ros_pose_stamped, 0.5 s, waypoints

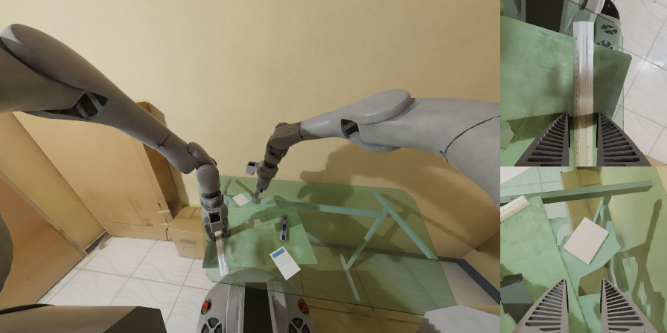R 475 -6 60, 16 23 -96, 94 -34 7, 55. L 272 162 20, -1 0 -100, -31 95 0, 44. Base. Camera -119 24 602, 86 0 -51, 0 -100 0
right_pose: {position: {x: 0.4747, y: -0.0056, z: 0.0600}, orientation: {x: -0.807, y: -0.574, z: -0.134, w: 0.049}}
right_gripper: {position: 0.0545}
left_pose: {position: {x: 0.2724, y: 0.1616, z: 0.0203}, orientation: {x: 0.158, y: -0.987, z: 0.001, w: 0.004}}
left_gripper: {position: 0.0440}
base: {forward: 0.0000, left: 0.0000, turn_left: 0.000}

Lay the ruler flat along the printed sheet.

right_pose: {position: {x: 0.4560, y: -0.0476, z: 0.0686}, orientation: {x: -0.704, y: -0.704, z: -0.090, w: 0.037}}
right_gripper: {position: 0.0538}
left_pose: {position: {x: 0.2741, y: 0.1625, z: 0.0178}, orientation: {x: 0.158, y: -0.987, z: 0.002, w: 0.003}}
left_gripper: {position: 0.0383}
base: {forward: -0.0001, left: 0.0001, turn_left: 0.000}
